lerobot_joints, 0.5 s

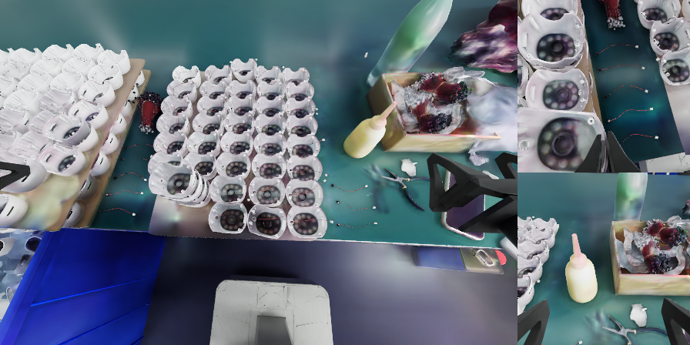R joints 32 -4 -2 127 -3 -25 1, 438 -247 190, 94 0 -35, 1 -100 2, 89. L joints -7 99 -40 -119 92 7 -16, 416 441 162, 57 -13 -81, -19 -98 2, 5. Camera 312 39 424, 40 4 -92, 4 -100 -2
{"right_j1.pos": 32.0, "right_j2.pos": -4.0, "right_j3.pos": -2.4, "right_j4.pos": 126.8, "right_j5.pos": -3.1, "right_j6.pos": -25.2, "right_j7.pos": 1.1, "right_grip.pos": 99, "left_j1.pos": -6.7, "left_j2.pos": 98.6, "left_j3.pos": -40.1, "left_j4.pos": -118.9, "left_j5.pos": 91.6, "left_j6.pos": 6.6, "left_j7.pos": -15.7, "left_grip.pos": 6}

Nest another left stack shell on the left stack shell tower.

{"right_j1.pos": 32.2, "right_j2.pos": -3.8, "right_j3.pos": -2.2, "right_j4.pos": 126.9, "right_j5.pos": -2.9, "right_j6.pos": -25.0, "right_j7.pos": 0.9, "right_grip.pos": 99, "left_j1.pos": -4.4, "left_j2.pos": 93.6, "left_j3.pos": -36.5, "left_j4.pos": -116.7, "left_j5.pos": 94.0, "left_j6.pos": 12.4, "left_j7.pos": -20.0, "left_grip.pos": 0}
